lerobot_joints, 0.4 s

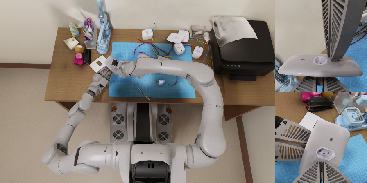R joints 4 -13 -98 -94 94 -53 -27, 557 174 124, 45 36 -82, 87 -39 30, 4. L joints 103 50 10 -101 -6 -14 -2, 586 216 94, 88 -45 -16, -45 -68 -57, 12. Camera -15 55 1252, 34 -1 -94, 1 -100 2
{"right_j1.pos": 4.3, "right_j2.pos": -13.1, "right_j3.pos": -97.6, "right_j4.pos": -93.7, "right_j5.pos": 93.8, "right_j6.pos": -52.6, "right_j7.pos": -26.9, "right_grip.pos": 3, "left_j1.pos": 103.0, "left_j2.pos": 50.3, "left_j3.pos": 10.4, "left_j4.pos": -100.6, "left_j5.pos": -6.5, "left_j6.pos": -14.0, "left_j7.pos": -2.5, "left_grip.pos": 10}

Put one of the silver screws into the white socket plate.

{"right_j1.pos": 4.3, "right_j2.pos": -13.5, "right_j3.pos": -97.8, "right_j4.pos": -94.4, "right_j5.pos": 93.0, "right_j6.pos": -52.1, "right_j7.pos": -26.6, "right_grip.pos": 14, "left_j1.pos": 103.1, "left_j2.pos": 50.4, "left_j3.pos": 10.3, "left_j4.pos": -100.9, "left_j5.pos": -6.5, "left_j6.pos": -14.0, "left_j7.pos": -2.4, "left_grip.pos": 0}
